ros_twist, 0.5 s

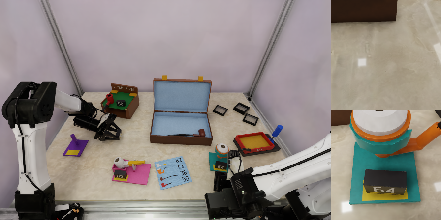R 125 -205 70, 79 -11 -61, -14 -99 0, 59. L 354 251 36, -6 -87 -48, -100 7 0, 43. Camera -172 28 638, 76 -1 -65, -1 -100 1

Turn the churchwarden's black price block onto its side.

right_twist: {linear: {x: 0.000, y: 0.000, z: 0.000}, angular: {x: 0.00, y: 0.00, z: 0.00}}
right_gripper: {position: 0.060}
left_twist: {linear: {x: 0.004, y: -0.001, z: -0.004}, angular: {x: -0.02, y: -0.01, z: -0.01}}
left_gripper: {position: 0.000}
